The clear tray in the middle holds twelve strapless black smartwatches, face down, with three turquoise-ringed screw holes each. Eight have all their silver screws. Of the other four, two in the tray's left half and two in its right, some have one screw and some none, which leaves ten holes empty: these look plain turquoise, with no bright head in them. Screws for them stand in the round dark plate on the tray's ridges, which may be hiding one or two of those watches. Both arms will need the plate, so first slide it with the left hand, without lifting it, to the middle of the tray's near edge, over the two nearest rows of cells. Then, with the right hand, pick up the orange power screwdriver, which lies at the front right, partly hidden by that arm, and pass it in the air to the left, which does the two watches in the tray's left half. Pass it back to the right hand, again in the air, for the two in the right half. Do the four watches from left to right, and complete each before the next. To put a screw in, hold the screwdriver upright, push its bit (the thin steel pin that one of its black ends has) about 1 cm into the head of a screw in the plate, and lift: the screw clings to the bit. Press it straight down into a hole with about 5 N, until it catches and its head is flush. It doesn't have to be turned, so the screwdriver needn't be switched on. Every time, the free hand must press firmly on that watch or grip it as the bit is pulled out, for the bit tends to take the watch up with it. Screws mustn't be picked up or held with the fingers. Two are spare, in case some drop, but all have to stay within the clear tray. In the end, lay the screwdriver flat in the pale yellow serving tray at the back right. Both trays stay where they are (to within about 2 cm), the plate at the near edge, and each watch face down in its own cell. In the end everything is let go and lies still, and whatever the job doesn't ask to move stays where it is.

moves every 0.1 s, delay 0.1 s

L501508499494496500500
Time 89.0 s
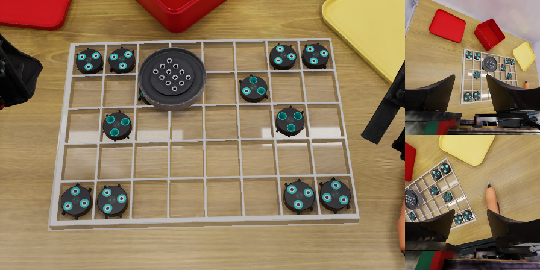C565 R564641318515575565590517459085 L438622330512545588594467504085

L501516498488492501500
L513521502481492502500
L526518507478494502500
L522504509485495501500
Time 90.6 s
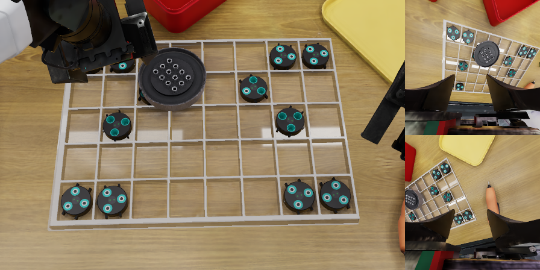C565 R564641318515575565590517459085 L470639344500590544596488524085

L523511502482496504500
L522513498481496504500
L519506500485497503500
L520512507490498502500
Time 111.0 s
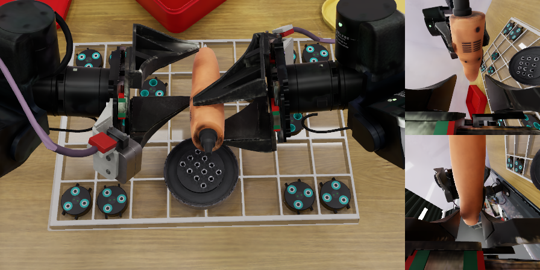C565 R495620313401516499515590459050 L496627328599516503486591460077

L513499498499501499491
L514499498499501499494
L514499497
L512499497
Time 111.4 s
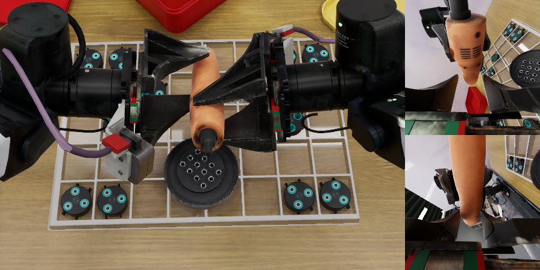C565 R495620313401516499515590459050 L499627328599516502486591460068

L512499497499501499500
L512499496
L510499496
L508498496
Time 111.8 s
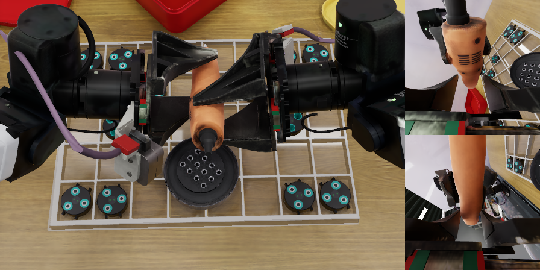C565 R495620313401516499515590459050 L501628327599516502486590460068

L506497497
L505498497
L505498497
L505498497
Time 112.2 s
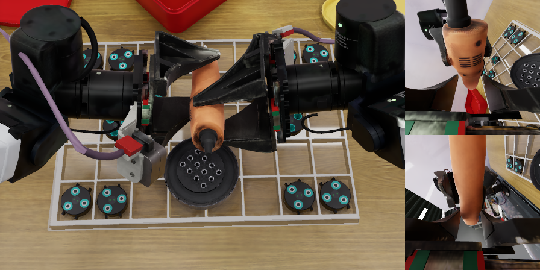C565 R495620313401516499515590459050 L502628327599516502486591460068

L504499497
L503499498
hold
hold
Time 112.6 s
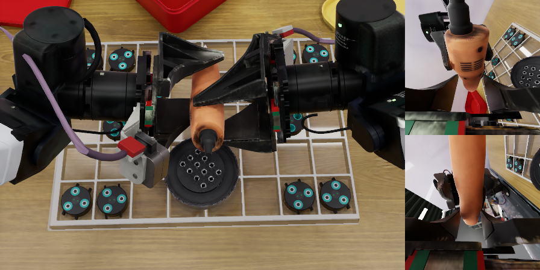C565 R495621313401516499515590459050 L503627327599515501486590459068

hold
hold
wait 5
L500501500500501500467
L500500500500501500467
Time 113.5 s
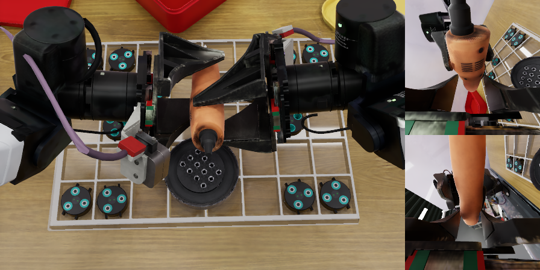C565 R495621313401516499515590459050 L503627327599515501487590459064

L500500500500501500476
L500497500501501500491
L500497500501501500491
L500497500501501500491
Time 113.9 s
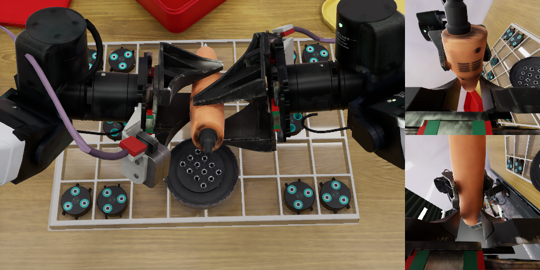C565 R495620313401516499515590460050 L503628327599516501486590458045

L500497500
L500497500
L500497500
L500497500
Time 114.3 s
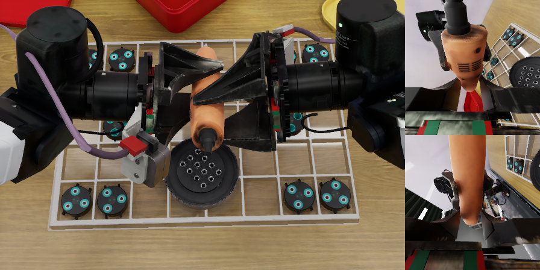C565 R495620313401516500515590459050 L503628327599516501485590458045

L500497500
L500497500
L500497499
L500497499
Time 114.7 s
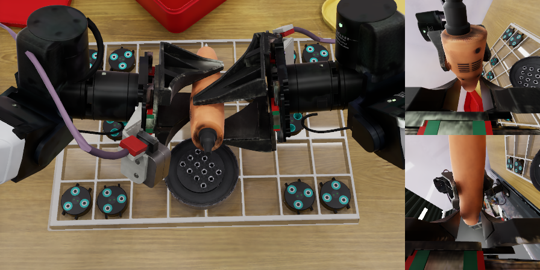C565 R495620313401516500515590459050 L503628327599517500485590458045

R500500499 L500497499
L500497499
R500501498 L501497499
R501503498500500500526 L501497499
R501505497499500500526 L501497499
R502507494499498500534 L500497500
R502509492499498500513 L500497501
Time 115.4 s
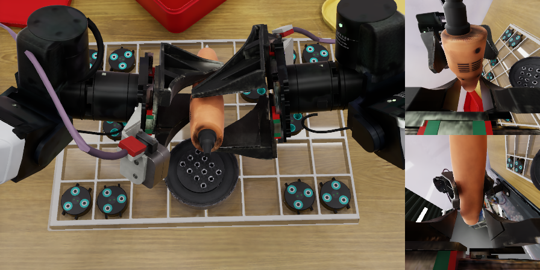C565 R495620312401515498515590459077 L503628326599516499485589458045

R511511491498497499508 L500498502
R520512490498496498500 L500498502
R533512493499498498500 L500496503501498499490
R544512496500500497500 L500494504500497498490
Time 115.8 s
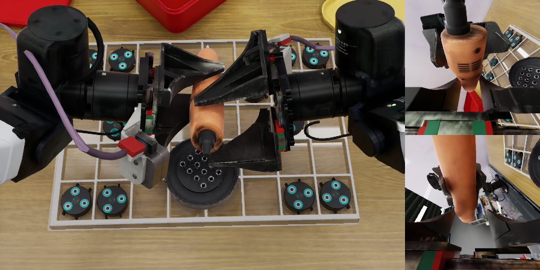C565 R497622309401515493517590459084 L503628326599516499485589458045

R540510498 L500493504500497498490
R537511499505502497500 L500488506498495495490
R533513500509502496500 L499485508496492492490
R526516500516501494487 L498486506490489489490
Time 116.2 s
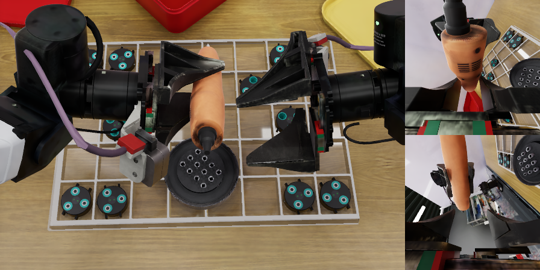C565 R509624310402517496517591462084 L504627326599514500487589457045

R519517500521499492487 L496491502485486487490
R509518497526496490478 L494500497479485487490
R506521497528496489487 L494503494476484486490
R505525497528497487480 L495499495477483484490
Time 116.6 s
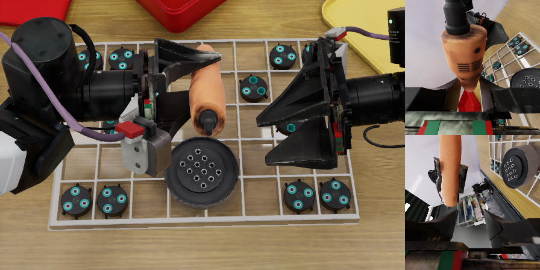C565 R514628309403523498523595479064 L503625327600506507499583445045

R504527497528498487488 L494494495478482483490
R503526497529498486480 L493492497478481482490
R503527498530498486487 L491491498478481482490
R504531496528498485480 L490490498478480482490
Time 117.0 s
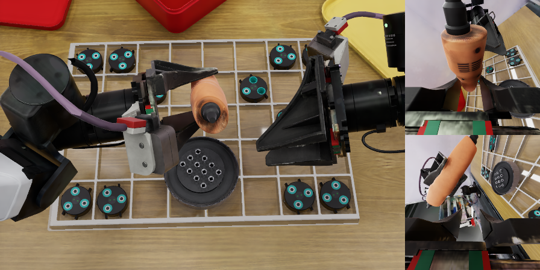C565 R514633308405532502532595505042 L503627324598499519514567428045

R505535496527498485488 L489491498478480482490
R506535497527498485480 L489492498478479482490
R506533498528499486488 L489492499478479481490
R505530497527498487483 L488493499478479481490
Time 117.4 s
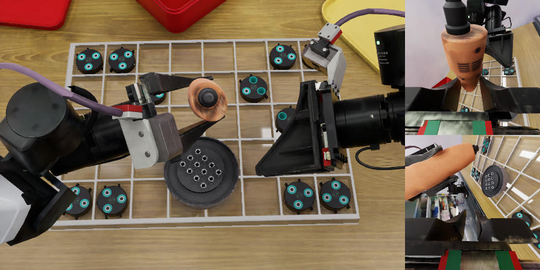C565 R514640305409542506541586528019 L503627321594495533531548418045

R504528495525498488491 L487494500478479481490
R503522496519499490488 L486494499479478481490
R504519498514500492500 L485493499479478481490
R504513503509501494500 L485494498480479483490
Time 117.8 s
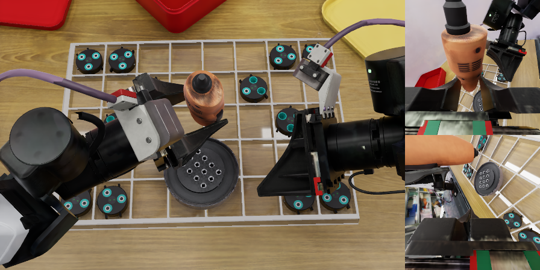C565 R514646301413548510547575546000 L503627319588492547547525416045

R504510505506502496500 L485496498480480484490
R504508505504502497500 L486501494483482488490
R504508504503502497500 L487507490486484491490
R504508504503503497500 L488514486489488496490
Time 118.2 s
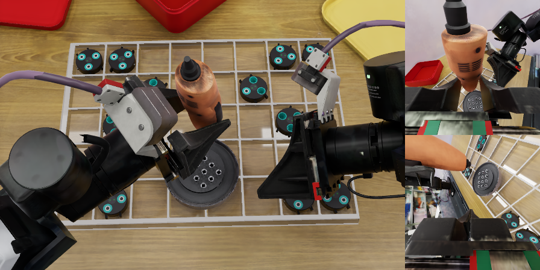C565 R514647301413549511547573550000 L502624317580491559559506420045

R504508503502503497500 L488516487493491498490
R503507503502502497500 L489514489495492499490
R502503503502502498500 L490511491497493499490
R501501503 L491508492498494498490
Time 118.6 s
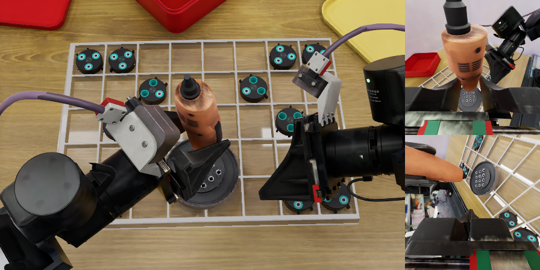C565 R515649302415551513550571550000 L502628312578497562562501422045

L491505493499495498490
L491504494499495498490
L492502493499496497490
L492502492499497497490
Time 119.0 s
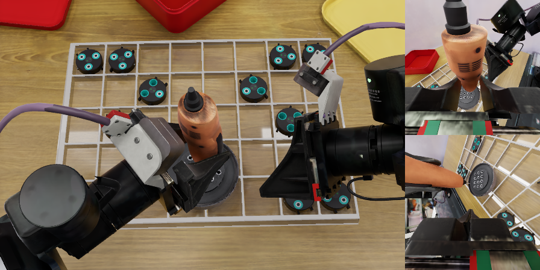C565 R515649302415551515551569551000 L502630309578499562562501422045

L492502494500497497490
L491503496500496498490
L492502498500496497490
L492501499500495497490
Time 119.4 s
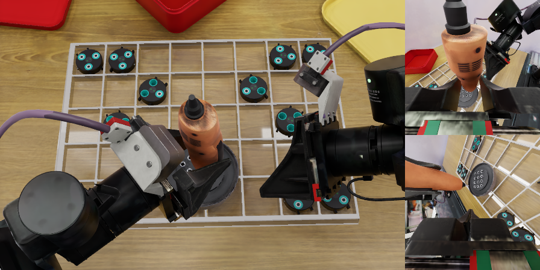C565 R515649302415551515551569551000 L502631308579499561561500421045

L491500500500495497490
L491500500500495497490
L491500501500496497490
L493498501500496497490
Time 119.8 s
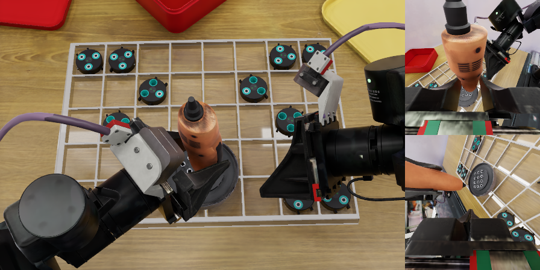C565 R515649302415551515551569551000 L502632307578500563563500422045

L496495501501497496490
L498492501502498496490
L500493500502500497490
L500496500
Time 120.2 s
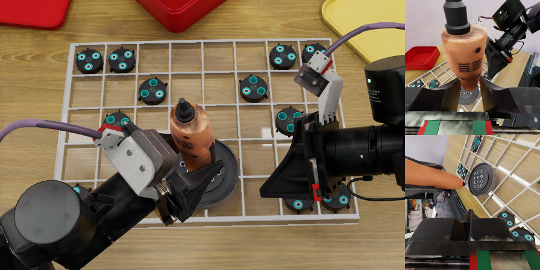C565 R515649302415551515551569551000 L500632308576498565565499424045

L501498500
hold
hold
hold
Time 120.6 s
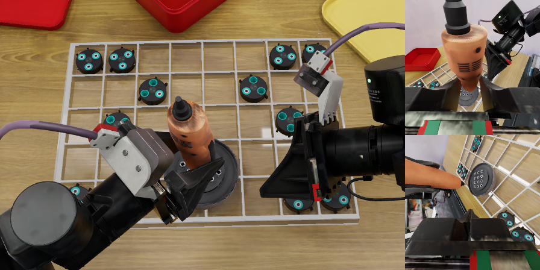C565 R515649302415551515551569551000 L500631308576497565565499424045

R499503502503493499500
R499507504506487497500
R495509518508481496500
R491508532509478495500
R492503529508482497500
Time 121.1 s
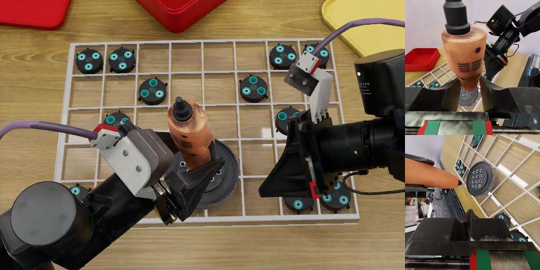C565 R514652305416554509548566558000 L500631307576497565565499424045

R492503529508482497500
R493504527508481497500
R493503528506483498500
R492503529506485498500
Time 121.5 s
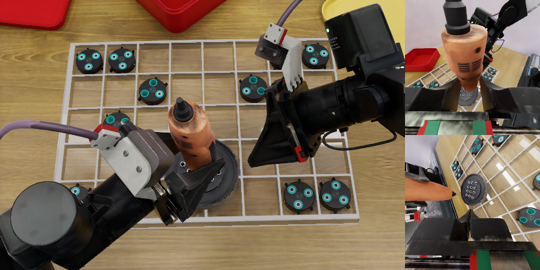C565 R511653316418557500540558571000 L500631307576497564564499423045

R494502523504488499500
R493500523504489499500
R494500522503491500500
R496500516502492500500
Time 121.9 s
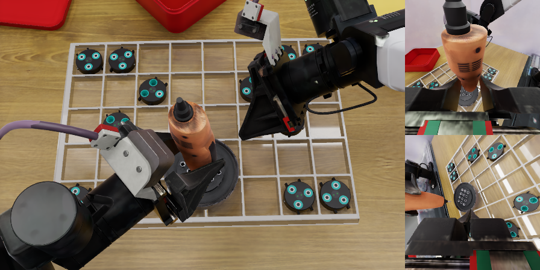C565 R508654325419559495533552579000 L500631307576497564564499423045

R497500512500494500500
R497499509500495501500
R497499509500496501500
R497499508499497501500
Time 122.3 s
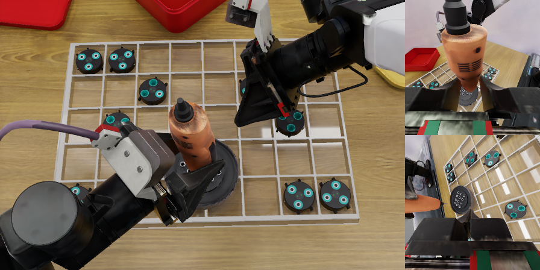C565 R507655329420559493530549582000 L500631307576497564564499423045

R497499508499497501500
R497499509499497501500
R497499507499497501500
R498499505
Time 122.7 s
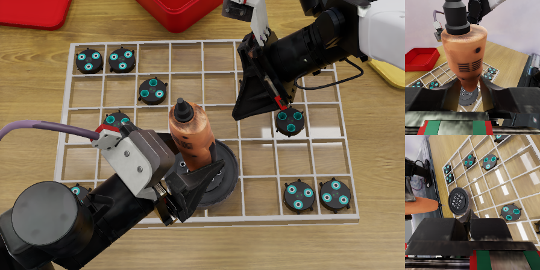C565 R506655332420559493529548583000 L500631307576497564564499423045

hold
hold
hold
hold
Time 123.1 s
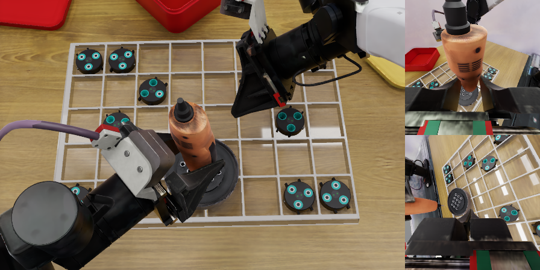C565 R506654333420560493528548583000 L500631307576497564564499423045

hold
hold
hold
hold
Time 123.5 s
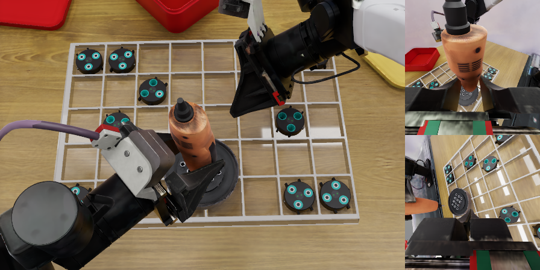C565 R506654333420559490526549583000 L500631307576497564564499423045

hold
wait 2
L500497500502499497490
L501495500503499494490
L500498500503499495490
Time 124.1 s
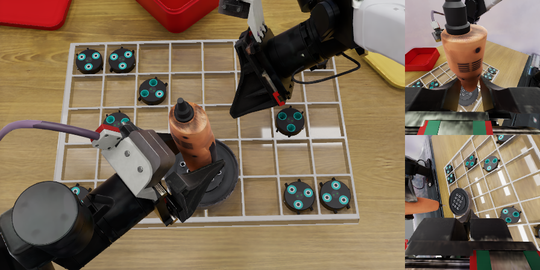C565 R506654332420559490526550583000 L501631307576497564564499423045

L499500499502499496490
L497503498501499497490
L496507497
L495512496499500500490
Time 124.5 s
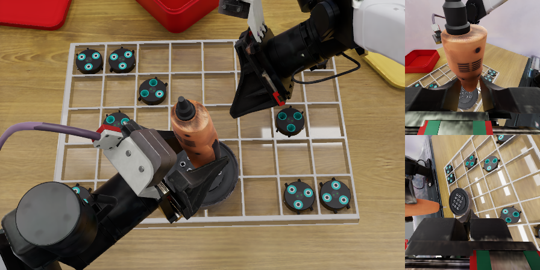C565 R506654332420559490526550583000 L502631308576494564565498424045

L495515496
L495511496
L496508496
L496505496
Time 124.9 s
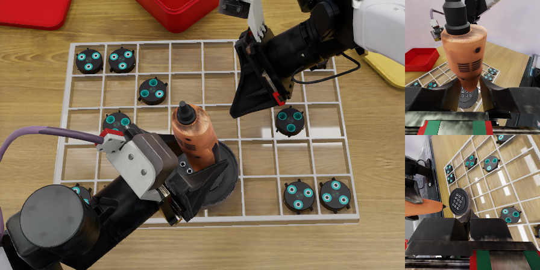C565 R506654332420559490526550583000 L502634308576495565565498424045

L496503496
L496503496
L496504497
L497504497
